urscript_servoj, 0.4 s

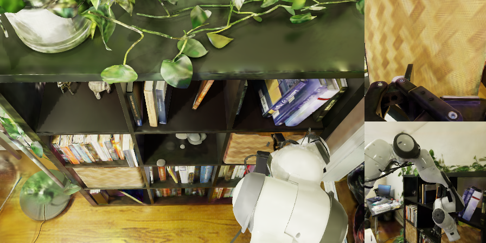R joints -23 32 -5 -122 134 149 -63, 584 -251 265, 77 2 -64, 64 -2 77, 88. Camera 76 118 1518, 45 -2 -89, -5 -100 0
servoj([-0.3927, 0.5621, -0.0786, -2.1226, 2.3336, 2.6007, -1.0942])
rq_move(1)

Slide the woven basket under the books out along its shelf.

servoj([-0.4334, 0.4991, -0.0104, -2.1573, 1.6187, 2.7891, -0.4118])
rq_move(2)
